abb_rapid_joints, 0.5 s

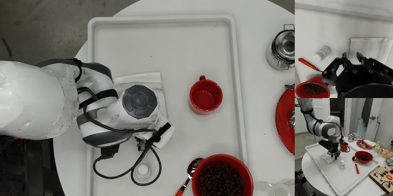R joints -1 22 6 -140 -6 161 10, 475 47 42, -1 0 -100, -1 100 0, 42. Camera 467 -159 1149, 4 26 -96, 99 -13 0
MoveAbsJ [-1.4,22.4,5.7,-139.8,-5.6,161.4,9.5], vmax, fine, tool0;
g_MoveTo 42.3;

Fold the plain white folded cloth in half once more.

MoveAbsJ [-1.5,23.0,5.3,-139.0,-6.6,161.9,8.8], vmax, fine, tool0;
g_MoveTo 41.9;
